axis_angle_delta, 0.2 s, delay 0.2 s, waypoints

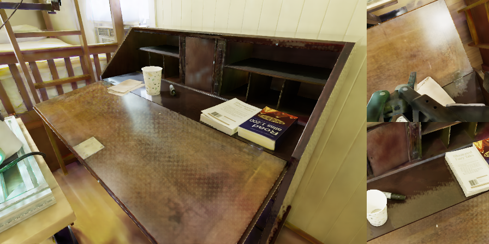R 310 182 328, -8 23 -97, 37 91 18, 87. Camera 76 -655 309, 62 61 -49, 70 -71 1

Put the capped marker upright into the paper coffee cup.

position: 8.4 -10.0 -5.0; rotation: 0.10 0.37 -0.92 23.7
